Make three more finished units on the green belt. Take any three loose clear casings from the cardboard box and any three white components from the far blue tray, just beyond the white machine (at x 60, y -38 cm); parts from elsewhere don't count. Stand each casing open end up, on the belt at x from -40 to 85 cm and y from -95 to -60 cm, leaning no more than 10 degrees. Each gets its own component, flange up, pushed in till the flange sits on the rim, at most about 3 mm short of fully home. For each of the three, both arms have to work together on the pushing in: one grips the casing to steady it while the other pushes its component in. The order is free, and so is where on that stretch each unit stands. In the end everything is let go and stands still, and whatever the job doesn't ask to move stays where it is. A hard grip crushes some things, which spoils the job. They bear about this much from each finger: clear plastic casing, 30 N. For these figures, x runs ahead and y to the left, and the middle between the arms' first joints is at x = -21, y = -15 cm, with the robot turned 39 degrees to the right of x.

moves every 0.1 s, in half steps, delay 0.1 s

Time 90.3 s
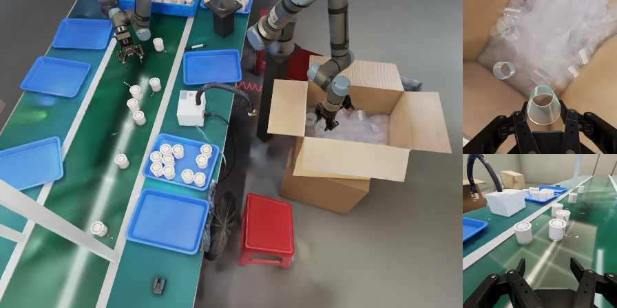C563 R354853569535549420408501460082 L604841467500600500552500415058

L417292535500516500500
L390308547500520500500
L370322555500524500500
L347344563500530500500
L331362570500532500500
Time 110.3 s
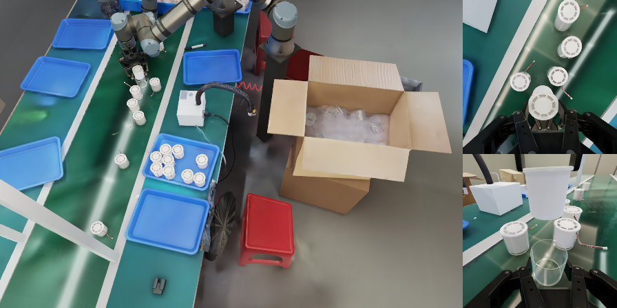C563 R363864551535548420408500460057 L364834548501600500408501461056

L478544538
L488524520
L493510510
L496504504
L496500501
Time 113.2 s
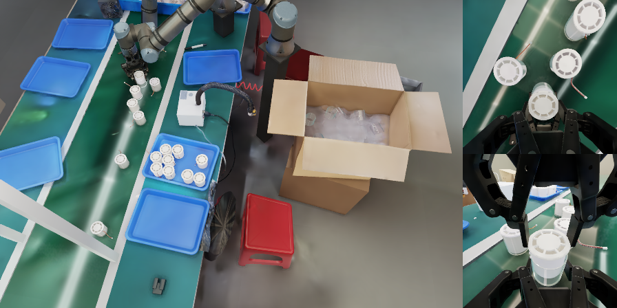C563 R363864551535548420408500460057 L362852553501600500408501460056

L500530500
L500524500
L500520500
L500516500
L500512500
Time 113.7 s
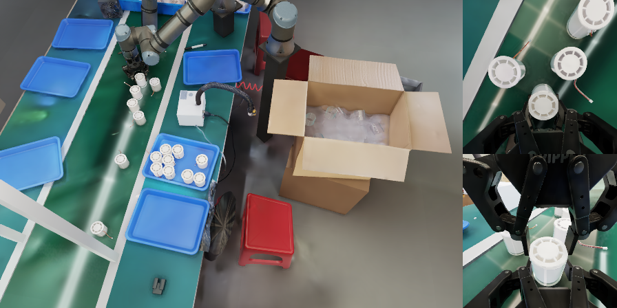C563 R363864551535548420408500460057 L362856553501600500408501460056

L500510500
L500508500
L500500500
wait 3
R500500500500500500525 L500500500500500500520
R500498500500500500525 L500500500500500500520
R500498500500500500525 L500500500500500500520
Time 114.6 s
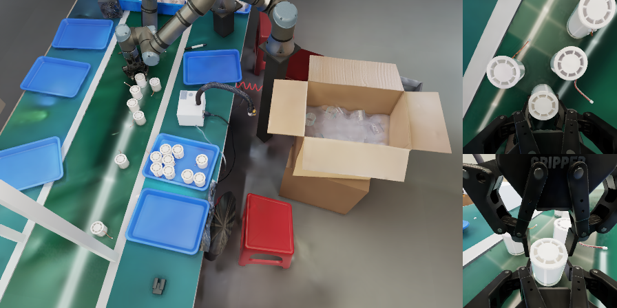C563 R363865551535548420408500460057 L362856553501600500408501460056

R500498500500500500525 L500500500500500500520
R492486518500500500511 L500476500500500500515
R485474536 L500452500
R475456560 L500418500
R467444578 L500388500
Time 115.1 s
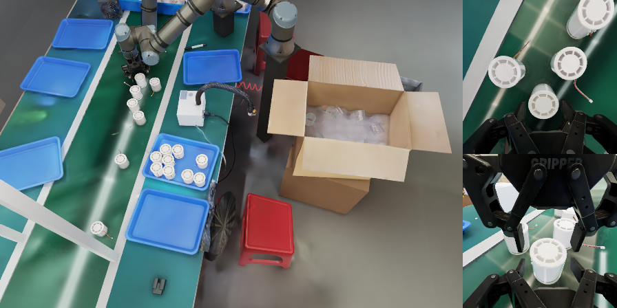C563 R362863552535548420408500460082 L362854553501600500408501460076

R461434590 L500372500
R460430597 L500362500
R463436588 L500376500
R467444578 L500390500
R477460555 L500422500
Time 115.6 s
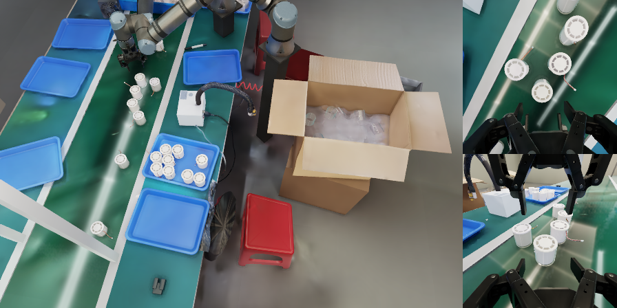C563 R357854565535548420408500460082 L362837553501600500408501460076

R486476535 L500450500
R491486520 L500470500
R496494510 L499484499
R498498504 L499492499
hold
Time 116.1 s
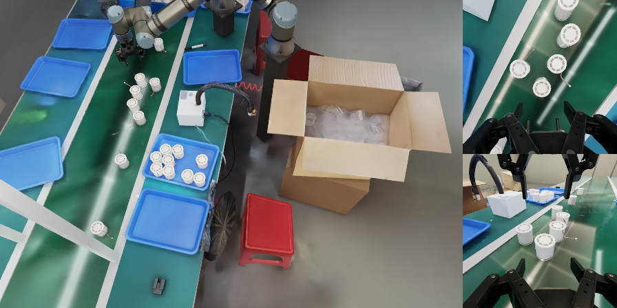C563 R354850571535548420408500460082 L362829553501600500408501460076

hold
hold
L500504500
L500504500
L500504500
L500504500
L501504501
L501504501
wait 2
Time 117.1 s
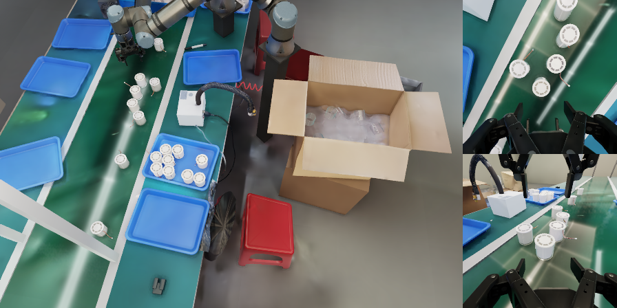C563 R354850571535548420408500460082 L362829553500600500408500460076

hold
hold
hold
hold
hold
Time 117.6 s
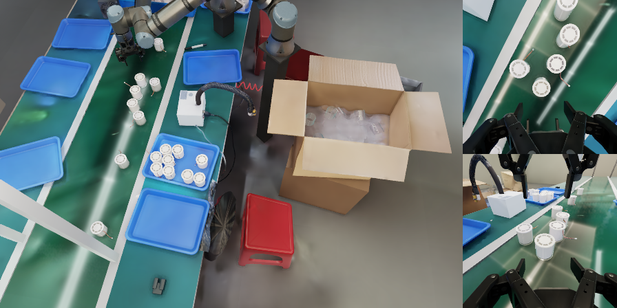C563 R354850571535548420408500460082 L362829553501600500408501460076

hold
hold
hold
hold
hold
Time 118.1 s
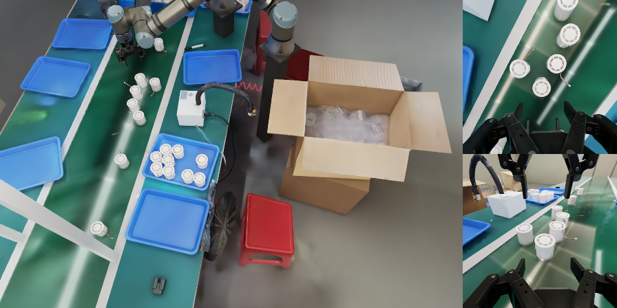C563 R354850571535548420408500460082 L362829553501600500408501460076

hold
hold
hold
hold
hold
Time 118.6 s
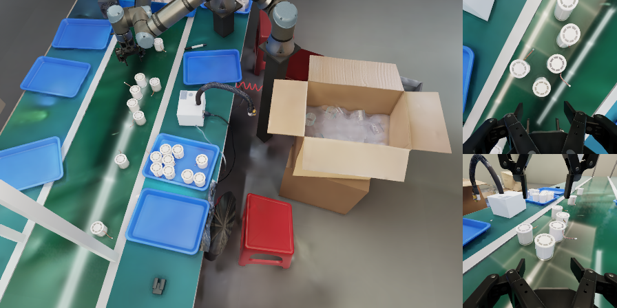C563 R354850571535548420408500460082 L362829553501600500408501460076

done
